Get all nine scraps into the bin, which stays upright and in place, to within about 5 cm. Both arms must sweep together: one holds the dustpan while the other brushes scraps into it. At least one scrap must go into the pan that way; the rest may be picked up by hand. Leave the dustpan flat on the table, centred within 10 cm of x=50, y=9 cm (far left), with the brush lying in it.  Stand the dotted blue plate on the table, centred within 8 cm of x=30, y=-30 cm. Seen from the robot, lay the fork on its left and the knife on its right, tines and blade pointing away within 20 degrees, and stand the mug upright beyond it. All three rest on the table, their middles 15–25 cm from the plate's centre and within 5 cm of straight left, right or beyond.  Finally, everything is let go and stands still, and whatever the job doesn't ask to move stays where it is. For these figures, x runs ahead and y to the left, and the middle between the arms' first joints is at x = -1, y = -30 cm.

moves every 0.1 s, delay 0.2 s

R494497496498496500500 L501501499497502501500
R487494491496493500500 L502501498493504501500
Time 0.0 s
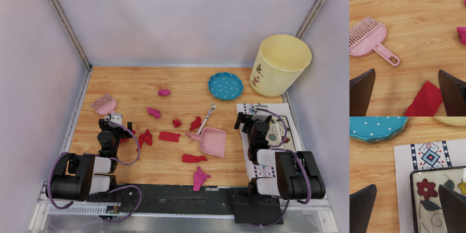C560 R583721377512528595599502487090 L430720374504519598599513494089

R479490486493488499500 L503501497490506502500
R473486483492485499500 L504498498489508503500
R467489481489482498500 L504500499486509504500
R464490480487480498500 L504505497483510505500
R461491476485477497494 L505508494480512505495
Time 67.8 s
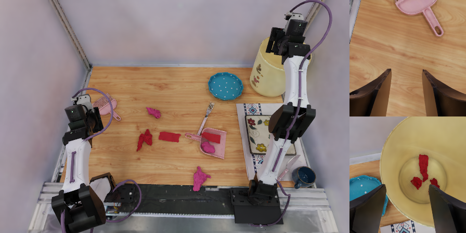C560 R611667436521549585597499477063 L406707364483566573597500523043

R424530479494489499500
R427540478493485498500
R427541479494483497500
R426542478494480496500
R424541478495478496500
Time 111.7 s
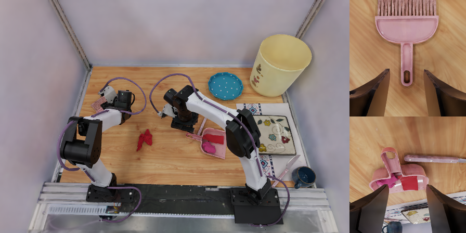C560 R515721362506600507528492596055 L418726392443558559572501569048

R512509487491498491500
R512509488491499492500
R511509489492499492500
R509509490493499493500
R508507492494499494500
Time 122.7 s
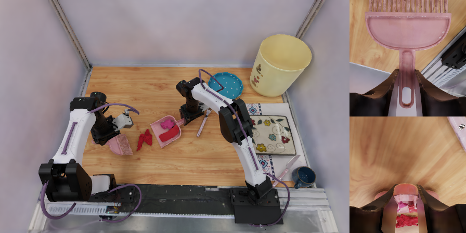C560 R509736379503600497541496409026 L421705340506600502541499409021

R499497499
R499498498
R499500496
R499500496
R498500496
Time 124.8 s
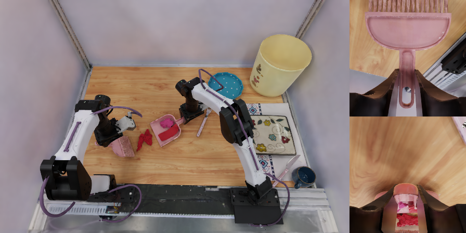C560 R508734380502600500541499409026 L424710341506600500540498408021

L531507515501496501490
L532503518502496501490
L532500521503495500490
L532500523504495500490
L534501525505495499490
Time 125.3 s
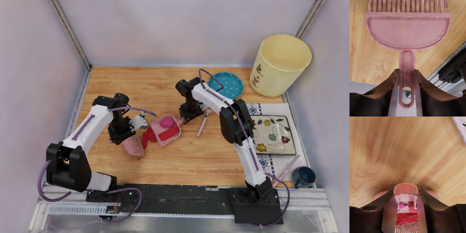C560 R508734380502600500541499409026 L436713344505600497537495407021

R499501499 L536501526505496499490
R498501498 L540503527506497497490
R498501498 L539502526504497497490
R499501499 L535498522504496498490
L534496520503496499490
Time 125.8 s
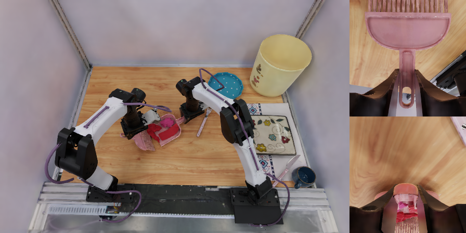C560 R509734380502600500541499409026 L448713351504600498538496408021

L534496518503496499490
L536497520503497498490
L528501517503498498490
R499501499 L518504513503498498490
R498501499 L509505508502498498490
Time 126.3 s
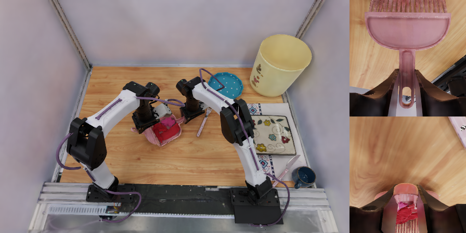C560 R509734380503600500540499409026 L460710356503600499540497408021

R497501499 L506505506502498498490
R497501499 L494494501502499498490
R498501499 L483482496502499498490
R498501499 L471471490502499498490
R498501499 L462460484503500498490
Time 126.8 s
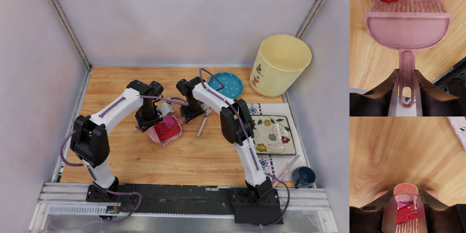C560 R509734380503600501540499409026 L462710357503600498540497409021

L470465487503501498490
R502501502 L480476489502502499490
R504502504 L490489492499503501490
R505502504 L493497495499503501490
R504501504 L494497496
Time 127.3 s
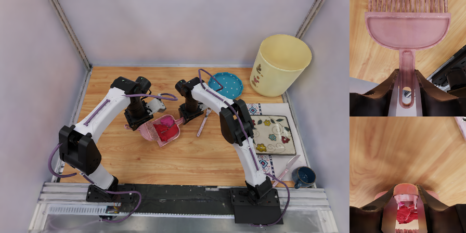C560 R507734379501600499541499409026 L454701355506600502543499410021

R504501503 L494497496
R503501503 L494497497
R502501502 L495497497
R502501502 L496497498
R501501501 L498498498
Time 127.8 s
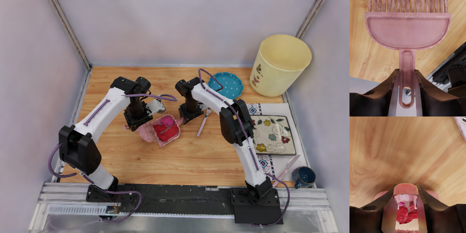C560 R508734379501600499541499409026 L453700354505600500540498409021

hold
hold
L499502500
L499502500
L499502500
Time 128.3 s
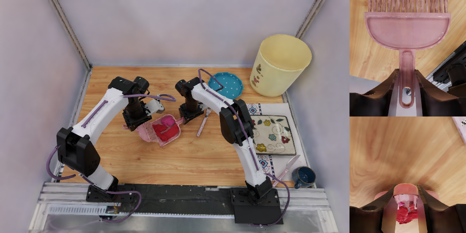C560 R508734379502600500541499409026 L452699353506600501540499408021

L499502500
L499502500
L499502500
L500502500
L500502500
R500501500500500500525 L484497494500498500490
R500501500500500500525 L468491487501496500490
R500483500500498500524 L455494489507482498490
R500466500501496499500 L452497494515471495490
R502463501506476494500 L457505501519462493490
R506471499510457489500 L463511512523457493490
R513486496514440483500 L468513522525454492490
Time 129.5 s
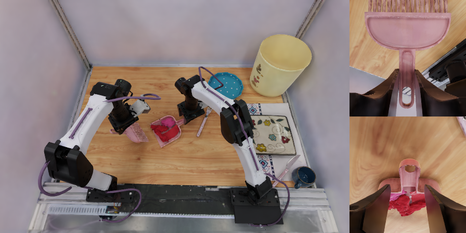C560 R507729381501600502543502410050 L438699349506600507557502418021

R513494495517431480500 L469513527527452492490
R511492499521429484500 L468511530528450492490
R509484507525430490500 L467509531530450492490
R505476515528433497500 L467507532529451493490
R500474521530436502500 L466505532529453494490
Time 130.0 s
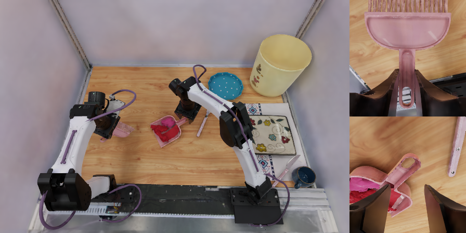C560 R510728377510598517590498456050 L423706349502595532592510463021

R495477523530436506500 L468502532527457495490
R492481522529435509500 L470500531526461495490
R488483521529429515500 L473497529524466496490
R487483521528425520500 L475494527522470497490
R487481521527423526500 L482491525518479499490
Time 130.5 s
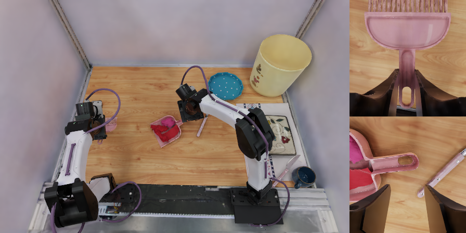C560 R514725377491592537597500522050 L413713352488587547599507512021

R483478519525421530500 L487489522515487500490
R480478512521424532500 L492488520512492501490
R479481504517427532500 L493489517510495502490
R479487498512437529500 L494489515508496502490
R483489492507445526500 L495490514508497502490
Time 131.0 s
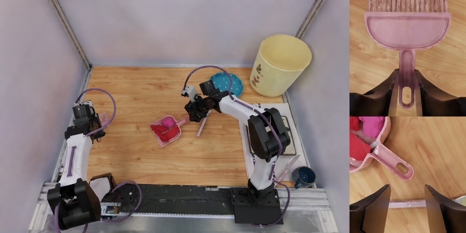C560 R516724383439576523543508590050 L409714355479582554593501536021

R488489486504455522500 L496491512507498502490
R491487484502462520500 L497492510505499502490
R495488484500470517500 L498495507503500501490
R497489483498474516500 L500497503
R498490484496479514500 L500498502
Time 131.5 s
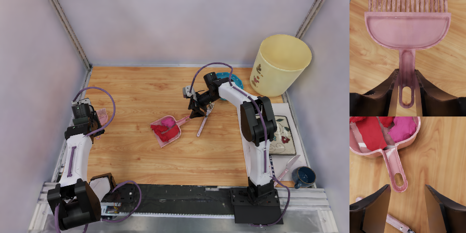C560 R512724385422561487486503599050 L407712358476578558592500539021

R499490485496483513500 L501499501
R499490486495487511500
R500489487495489510500
R499488490496493509500
R499489492496497508500
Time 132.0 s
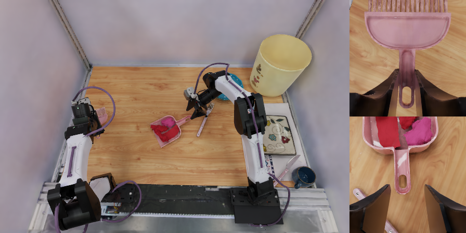C560 R512725383423555469463501593050 L407712359475577558592500539021

R499489492495500507500
R498489495496501507500
R498490496496501507500
R497491497496501506500 L501498500
R497493498497501505500
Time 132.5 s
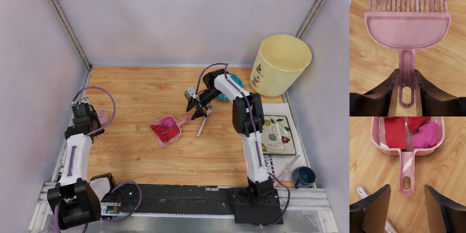C560 R513724382423553464458501591050 L407712359475578558592500539021

R497495499498501503500
R498498500
hold
hold
hold
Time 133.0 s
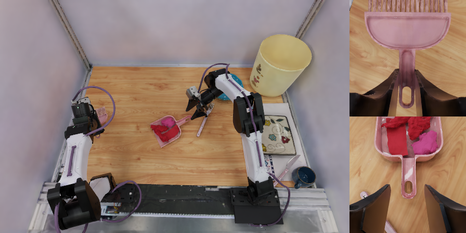C560 R512722381420547463459501591050 L407711359475577558592500539021

hold
hold
hold
hold
hold
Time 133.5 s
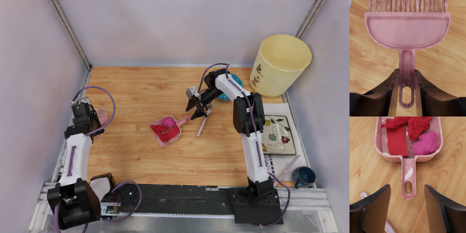C560 R512722381420547463459501591050 L407712359475578558592500539021

hold
R497509500
R493517498
R490525496500499499500
R488531493
R490529495
R491527494
R494523495500498500494
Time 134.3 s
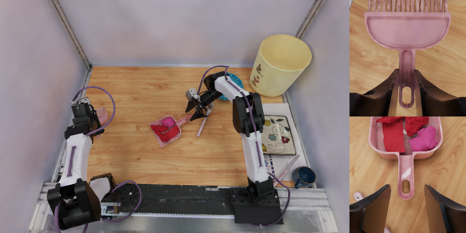C560 R511727382419547464460501592050 L407712359475578558592500539021

R495520496500498500494
R496517495499498500489
R497516494499498499493
R497513494499499499490
R497510494499499500495
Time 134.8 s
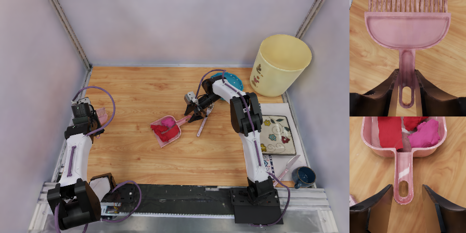C560 R510732382420547464459500591041 L407712359475578558592500539021

R497508493
R497506494
R497506494
R497505494
R497505494
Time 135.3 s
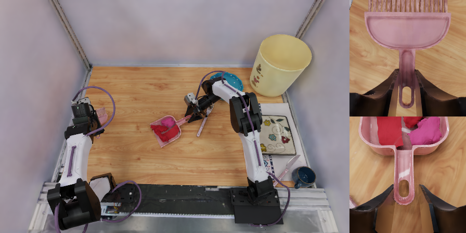C560 R510734382420548464459500591034 L407712359475578558592500539021

R497504495
R498502497
hold
hold
R500500500500500500492
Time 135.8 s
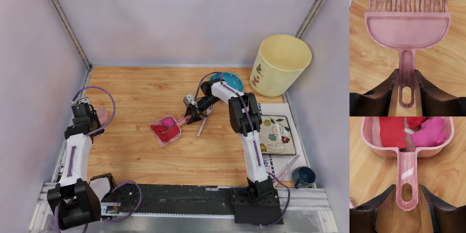C560 R509735380420547463458501591034 L407712359475578558592500539021

R501500500500500500492
R501500500500500500494
hold
hold
hold
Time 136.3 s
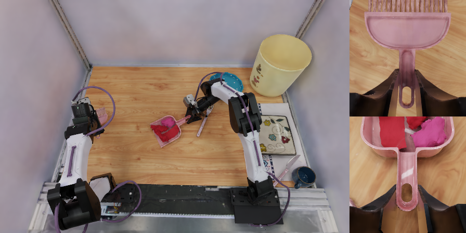C560 R509735380420547463458501591026 L407712359475578558592500539021

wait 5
R500500500500500500491
R500500500500500500491
R500500500500500500492
hold
hold
R500500500500500500475
hold
hold
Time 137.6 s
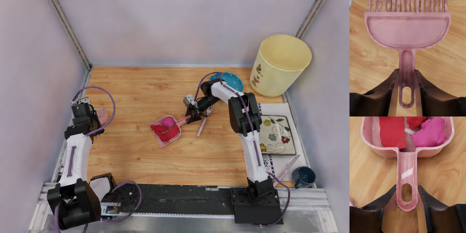C560 R509735380420547463458501591026 L407712359475578558592500539021

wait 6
R500486499498500504490
R501471498496500508490
R504453498494503512490
R506436501494507516490
R512437504496513515490
R515439507499517512490
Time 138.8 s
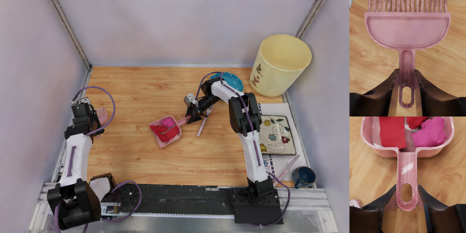C560 R509732378419543460458504591026 L407712359475578558592500539021

R514442507503518509490
R510448513506519508490
R509456517507519507490
R511463519506519506490
R513464521506520505490
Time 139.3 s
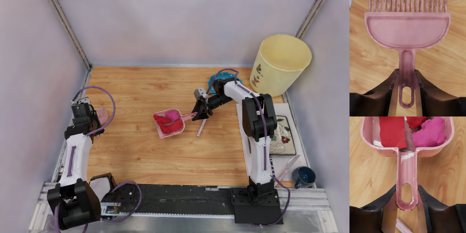C560 R516719376410535474475506597026 L407712359475578558592500539021

R514461522507521505490
R516457522508523504490
R519454524509526503490
R528448528509534502490
R535444531509541501490
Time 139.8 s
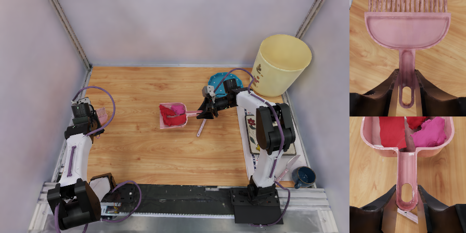C560 R521714376406533493495509600026 L407712359475578558592500539021

R546436534509550501490
R552427537510557500490
R558424538510563501490
R562424537510566501490
R567427536508568501490
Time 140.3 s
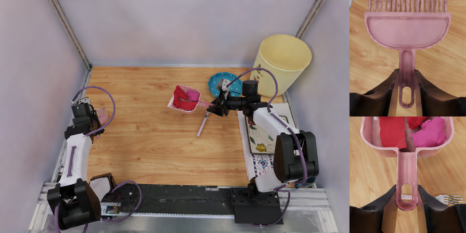C560 R533700379412535533537507593026 L407712359475578558592500539021

R572430535507570502490
R578435537506569502490
R583431540507568501490
R585437547509561501490
R585447551510554501490
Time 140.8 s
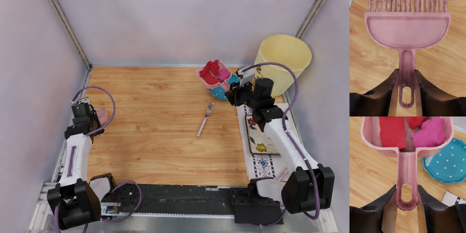C560 R555680388462537585591501540026 L407712359475578558592500539021

R580465554509543501490
R578475554509536500490
R573473555511529500490
R567466556513525499490
R560461554515522502490
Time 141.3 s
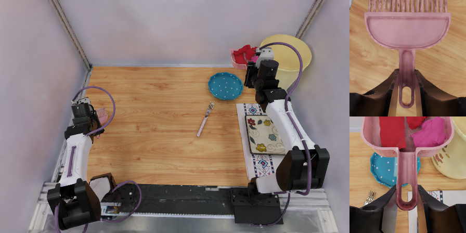C560 R580676405507541591600499492026 L407712359475578558592500539021

R556461550516521505490
R541465536515519515490
R529468524515517525490
R519470515514516532490
R513472511513514536490
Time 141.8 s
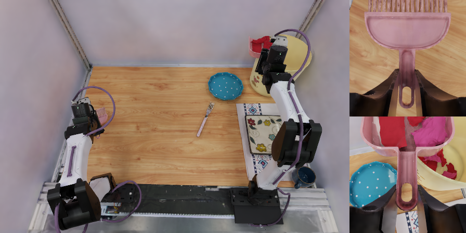C560 R596677421522541589596506474026 L407712359475578558592500539021

R514471512513516541490
R516469513513518544490
R521467513513521547490
R523463514513523548490
R525458514514525549490
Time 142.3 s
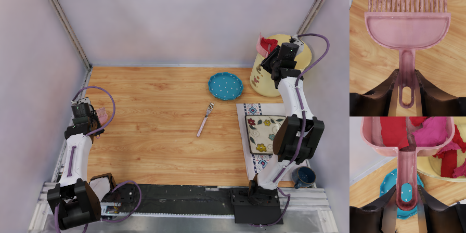C560 R600677423519545587582542461026 L407712359475578558592500539021

R526455515515526549490
R526454514515526549490
R526455514514526548490
R525457513513524544490
R524458513513523541490
